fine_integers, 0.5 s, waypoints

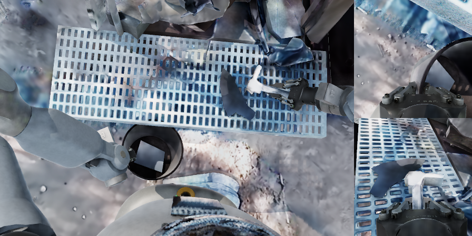R 465 -228 708, 31 61 -72, 95 -21 23, 20. L 235 208 562, 14 1 -99, 46 -89 5, 13. Camera 115 27 1706, 23 2 -97, 8 -100 0
46469,-22760,70765,-20222,-17699,-9975,2049,23461,20810,56165,30236,7457,2122,1283

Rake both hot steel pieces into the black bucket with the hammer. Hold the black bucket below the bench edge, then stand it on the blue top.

46233,-22928,70383,-20522,-17394,-10067,21,23716,19895,56175,30175,7328,2190,0
